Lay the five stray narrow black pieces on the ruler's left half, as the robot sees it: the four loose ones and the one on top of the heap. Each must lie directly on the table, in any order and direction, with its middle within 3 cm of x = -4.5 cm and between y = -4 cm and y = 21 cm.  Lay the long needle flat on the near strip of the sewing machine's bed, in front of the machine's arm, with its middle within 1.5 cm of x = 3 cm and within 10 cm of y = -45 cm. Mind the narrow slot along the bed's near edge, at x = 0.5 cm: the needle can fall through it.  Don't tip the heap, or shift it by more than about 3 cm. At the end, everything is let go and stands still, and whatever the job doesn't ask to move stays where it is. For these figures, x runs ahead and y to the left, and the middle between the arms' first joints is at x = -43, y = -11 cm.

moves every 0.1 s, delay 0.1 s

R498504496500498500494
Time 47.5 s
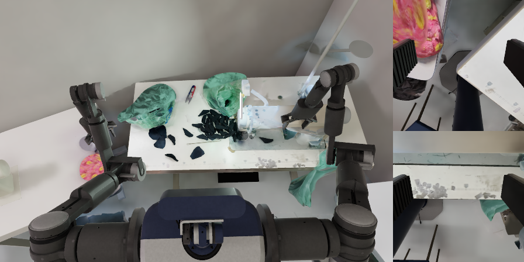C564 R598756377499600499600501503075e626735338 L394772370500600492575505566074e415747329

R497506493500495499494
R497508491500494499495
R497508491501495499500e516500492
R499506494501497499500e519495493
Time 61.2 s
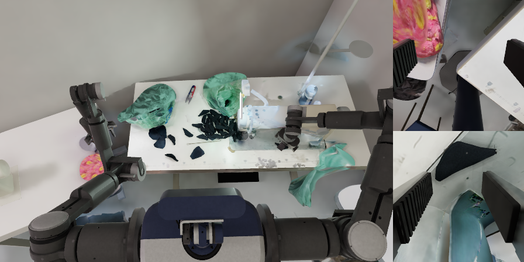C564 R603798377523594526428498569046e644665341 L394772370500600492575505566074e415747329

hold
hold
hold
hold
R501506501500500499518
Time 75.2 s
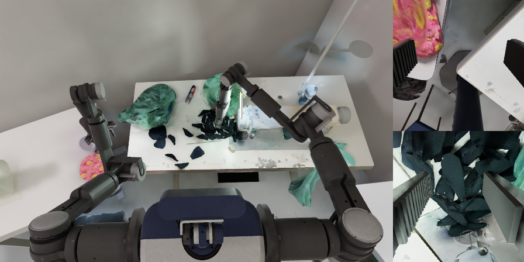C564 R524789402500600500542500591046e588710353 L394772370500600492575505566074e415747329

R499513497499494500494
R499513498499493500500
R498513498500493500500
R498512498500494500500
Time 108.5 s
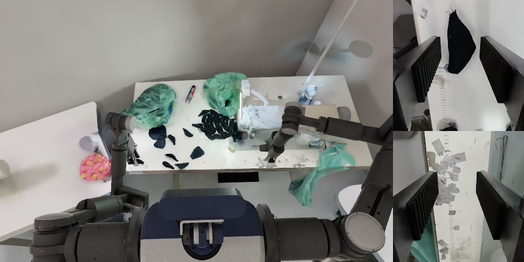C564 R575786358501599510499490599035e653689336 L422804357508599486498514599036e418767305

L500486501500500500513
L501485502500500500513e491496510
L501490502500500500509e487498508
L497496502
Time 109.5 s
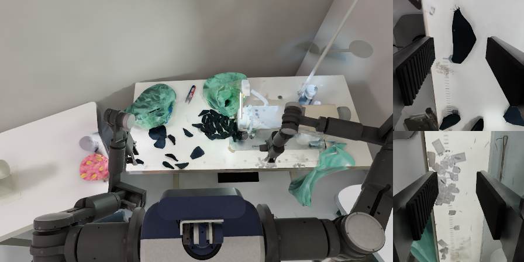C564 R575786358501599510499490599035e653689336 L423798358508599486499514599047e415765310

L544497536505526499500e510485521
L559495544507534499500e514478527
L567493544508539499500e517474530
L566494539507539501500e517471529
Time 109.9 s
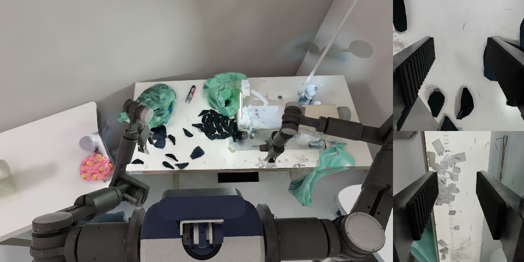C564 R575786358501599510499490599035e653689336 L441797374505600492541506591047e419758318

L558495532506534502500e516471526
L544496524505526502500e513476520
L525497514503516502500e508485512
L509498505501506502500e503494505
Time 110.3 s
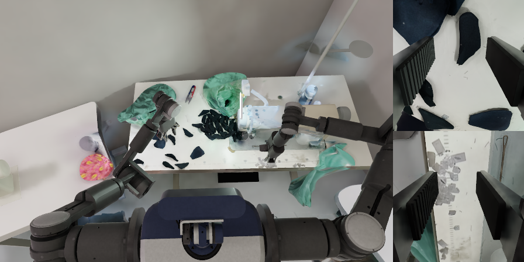C564 R575786358501599510499490599035e653689336 L463796386501600499577500563047e424749327

L502499501
hold
hold
hold
L500506500500499500488
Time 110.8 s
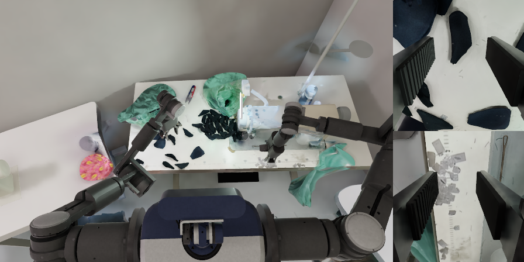C564 R575786358501599510499490599035e653689336 L464796387499600499579501561047e425747328

L500512500500499500488
L500514499500499500491e484502503
L500515499e479501506
L495515501
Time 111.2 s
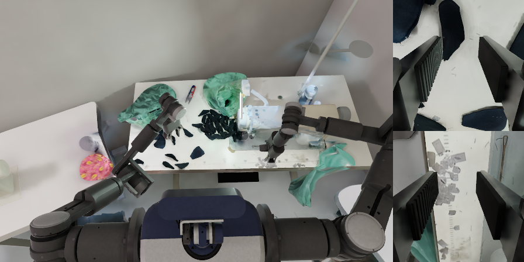C564 R575786358501599510499490599035e653689336 L467800387501600499579500561034e423748329

L497510501
L499509499e486498505
L500509499e482497507
L495506502500500501495
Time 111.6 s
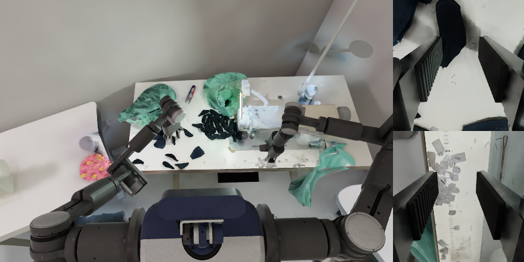C564 R575786358501599510499490599035e653689336 L467804387501600499579500562034e418748330

L497504501500500500495
L499503500500500500494
L499503499e487494507
L499502499500500500495e485493509
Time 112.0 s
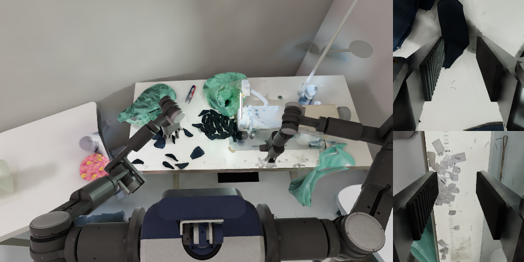C564 R575786358501599510499490599035e653689336 L467804387501600500579499562030e415747331

L495501501
L496502500500500501495e493496504
L498502500e492495506
L497502501500500501495
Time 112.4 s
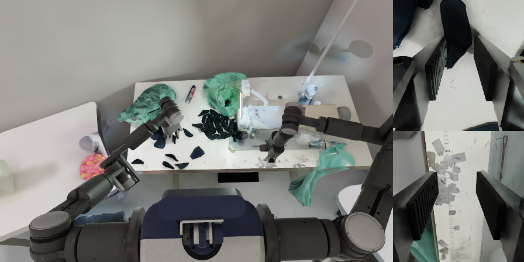C564 R575786358501599510499490599035e653689336 L467804387501600500579499562025e411745334

L498501500
L498501499500500500494e494497503
Le493496504
L498501501
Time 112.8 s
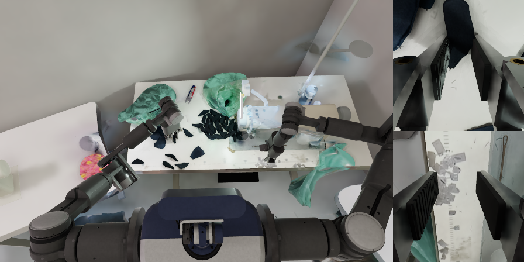C564 R575786358501599510499490599035e653689336 L467804387501600500579499562020e410743335

L499502500
L499500500
L499498500
L499493499
L500488499
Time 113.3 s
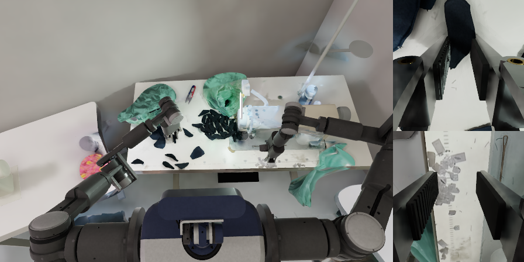C564 R575786358501599510499490599035e653689336 L466804387501600500579500562019e409743336

L500486501
L500486501e497490507
L500489501e496491507
L498494502
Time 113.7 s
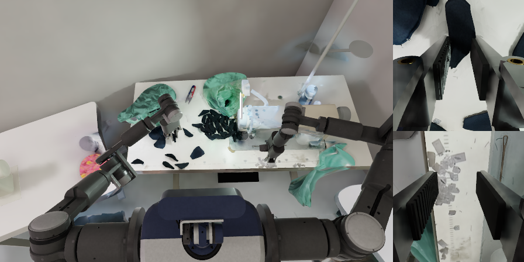C564 R575786358501599510499490599035e653689336 L467799387501600499579500562019e408741337

hold
hold
hold
L498500499e496500501
L493499496502501500500e484500501
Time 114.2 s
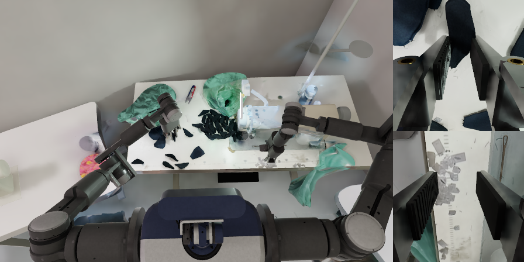C564 R575786358501599510499490599035e653689336 L466798387501600500579500562019e407740338

L485498490503503500500e468499501
L477499480503504500500e456498501
L472501469502505500500e449497499
L469505459500506501500e449494497
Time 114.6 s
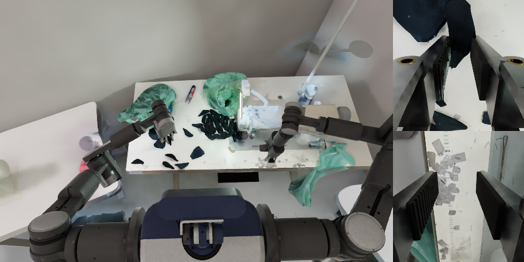C564 R575786358501599510499490599035e653689336 L461797380502600503581497558019e394739338

L469506455498506502500e453493495
L472506459497505502500e463493495
L481504473498503501500e476495496
L491502490e490498498
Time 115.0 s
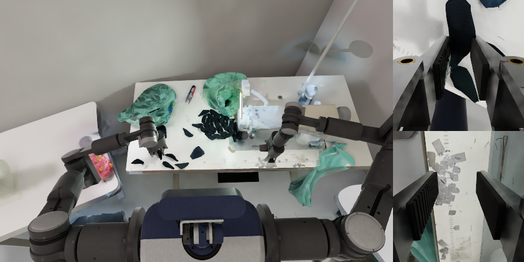C564 R575786358501599510499490599035e653689336 L450799362500600500585499552019e378736336

L497501498
hold
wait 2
L500505500
L501509500
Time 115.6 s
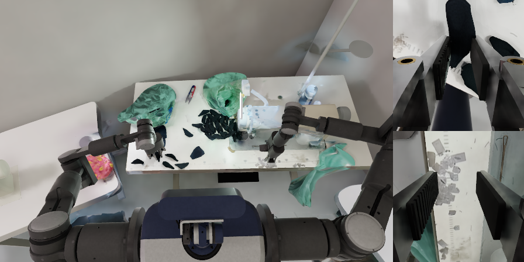C564 R575786358501599510499490599035e653689336 L449799361500600500586500551019e375737335

L500510499e509522488
L499509499e512527484
L504506496
L502505497
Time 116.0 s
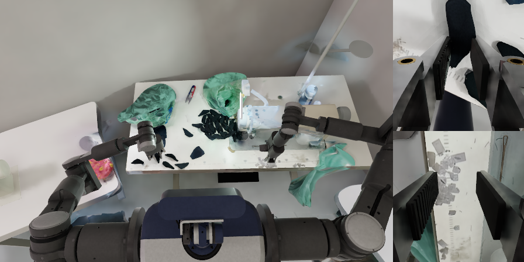C564 R575786358501599510499490599035e653689336 L448803361500600500586500551019e377743331

L500506500e511518488
L500504500499500500517e511517489
L504502496499500499517
L501500499500500500512
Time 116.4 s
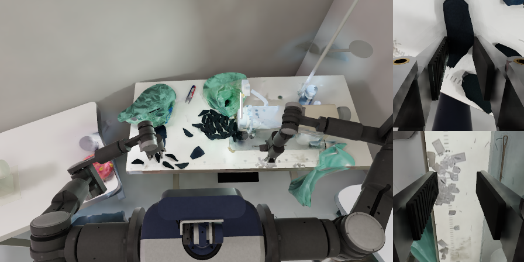C564 R575786358501599510499490599035e653689336 L449804361500600500586500551027e380747329

hold
hold
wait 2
L500495499
L500489500
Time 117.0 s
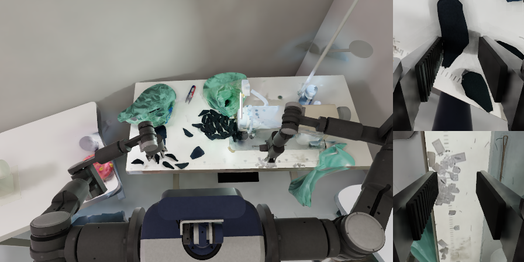C564 R575786358501599510499490599035e653689336 L449804361500600500586500551033e381748328

L501486501500500500516e513509496
L501486501500500500516e517512494
L505491498500500499511
L502496500
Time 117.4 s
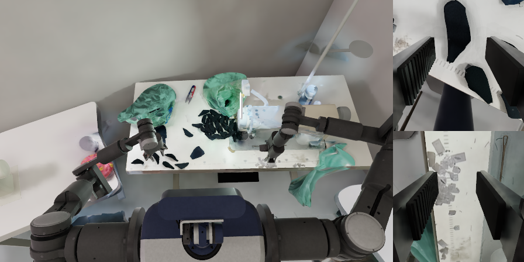C564 R575786358501599510499490599035e653689336 L448799361499600499586501551047e384750328

hold
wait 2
L495503499499500499500
L491506497498500498500
L489508496497500498500
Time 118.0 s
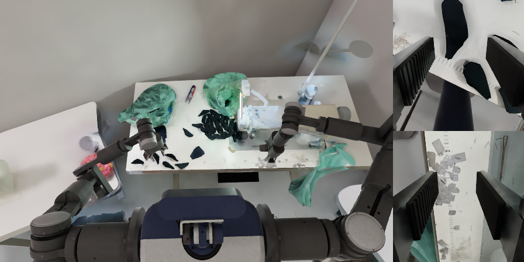C564 R575786358501599510499490599035e653689336 L448799360501600499586500551048e384750327

L486508497498500499500e493508490
L486507498498499499500e493508490
L489508496497499498500
L490506498
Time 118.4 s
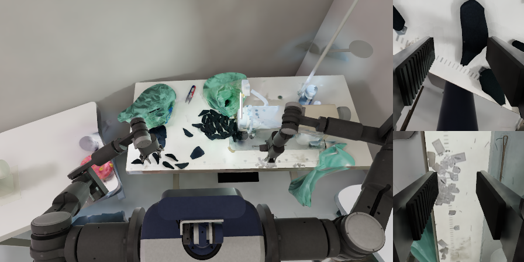C564 R575786358501599510499490599035e653689336 L443802359503600494586500551048e379751325

L495506499
L498508499
L500506500500500500496
L502504500e508508495
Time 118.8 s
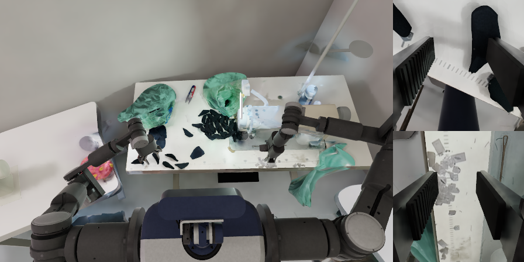C564 R575786358501599510499490599035e653689336 L442804359504600494586500552048e376751323

L503502498500500500491e511510493
L505501494499500500493
L504501493499500500490
L503501494500500500493
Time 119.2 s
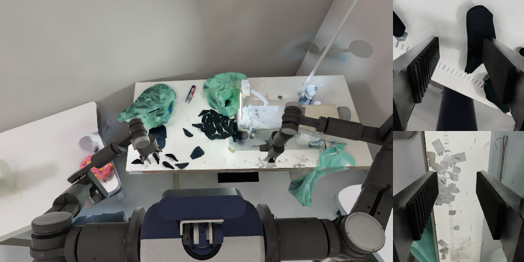C564 R575786358501599510499490599035e653689336 L443804359504600495585499552038e378753323

L503500494500500500490
L502500494500501500494
L499495497e466448531
L494490500
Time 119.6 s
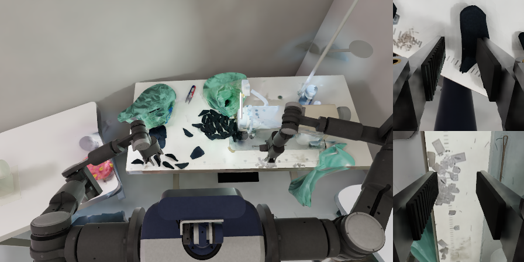C564 R575786358501599510499490599035e653689336 L447804356506600493586498552028e374746327

L489487509502500503522e488469516
L499488510501499501522
L506488507500500500515
L506488507e516514498
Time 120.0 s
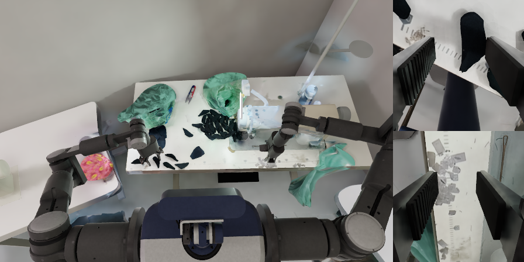C564 R575786358501599510499490599035e653689336 L444801356503600493586501551047e367732335

L506489507e518521494
L508496501
L504499499
hold
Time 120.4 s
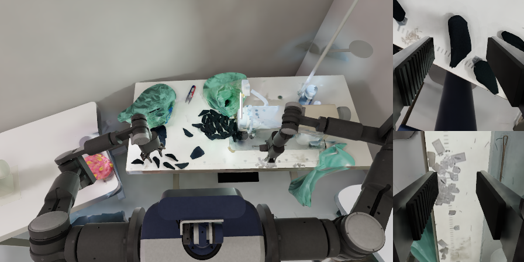C564 R575786358501599510499490599035e653689336 L446797359503600493586501551048e373736335

hold
L503500506501499500500e503501500
L512500520503497499500e513503503
L523498535504494498500e527504506
L533495546505491498500e541503509
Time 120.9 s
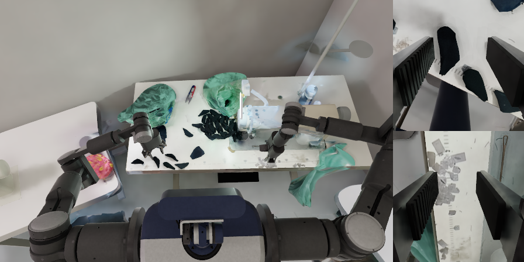C564 R575786358501599510499490599035e653689336 L449797365503600496584499554048e377737336

L540494551505489499500e553502510
L544493551503489499500e561499509
L546494543502490499500e565496506
L545495531500490500500e565493502
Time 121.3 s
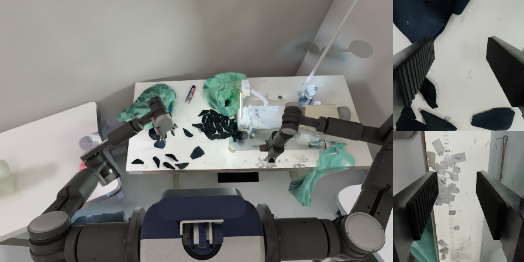C564 R575786358501599510499490599035e653689336 L463796387504600503574495567048e398737339

L543497519498492501500e563490499
L540498508497495501500e557488497
L534500500497496502500e548488495
L527500496497498502500e537490495
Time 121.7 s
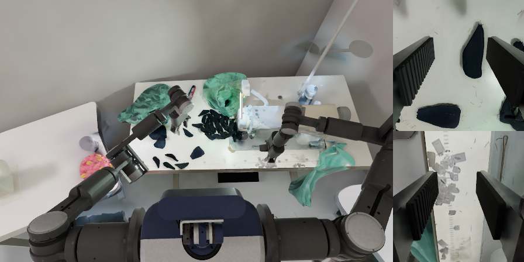C564 R575786358501599510499490599035e653689336 L478796395501600502566498575048e422734339

L517499495e522493496
L508499498e508498498
L502500500
hold
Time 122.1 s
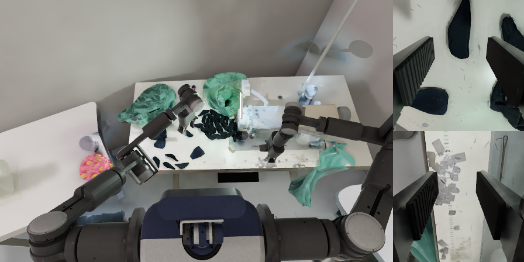C564 R575786358501599510499490599035e653689336 L485795394500600499565500576048e431731338

hold
hold
L499505500500500500491
L499511501500500500491
L498514501500500500493
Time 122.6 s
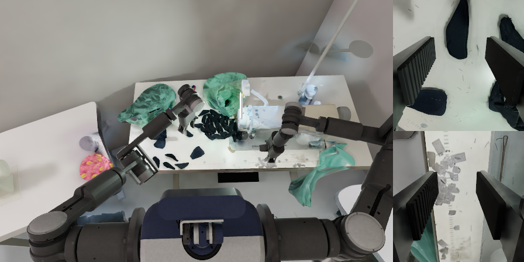C564 R575786358501599510499490599035e653689336 L485796395500600500565500576043e431731338

L497514500e485496508
L497514500e483493510
L492510504
L496508502
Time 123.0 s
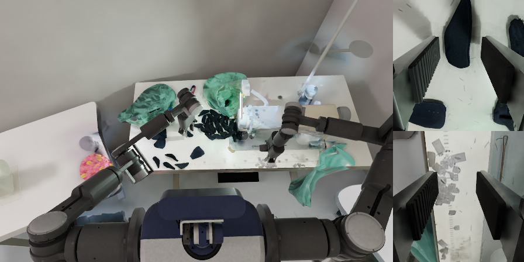C564 R575786358501599510499490599035e653689336 L484802395501600500565500576038e427731340

L499509500
L500506500500500500495e495496504
L500504499499500500495e494494505
L496501502500500501494
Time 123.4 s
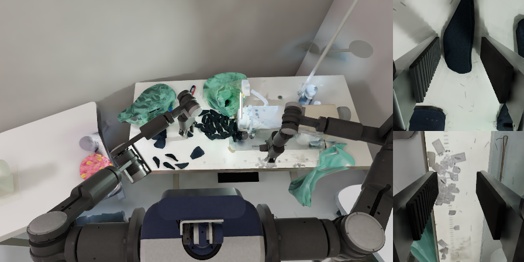C564 R575786358501599510499490599035e653689336 L485805394501600499565500576036e425731340

L499501501
L499502501500500500495
hold
L499501500500500500495
